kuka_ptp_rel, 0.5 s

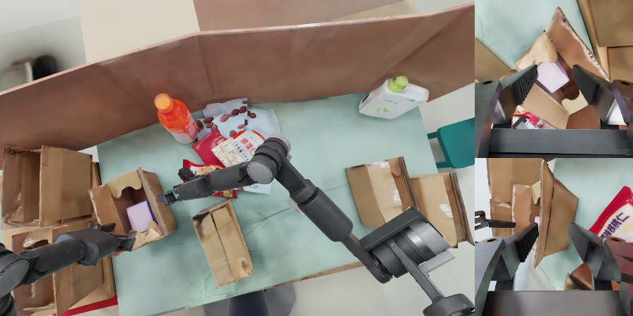R joints -43 91 56 -59 62 74 14, 559 93 191, 5 72 -69, 26 -68 -69, 49. L joints 20 75 130 74 -53 -123 -4, 493 238 198, -1 0 -100, 58 82 0, 55. Camera 526 -94 868, 11 -4 -99, -27 -96 0

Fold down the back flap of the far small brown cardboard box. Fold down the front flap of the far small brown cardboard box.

R: PTP_REL {A1 0.06, A2 0.29, A3 -0.17, A4 0.10, A5 -0.12, A6 -0.08, A7 0.12}
R: GRIP(41.8)
L: PTP_REL {A1 -2.55, A2 -2.17, A3 2.24, A4 -0.94, A5 -3.26, A6 0.68, A7 12.67}
L: GRIP(54.9)
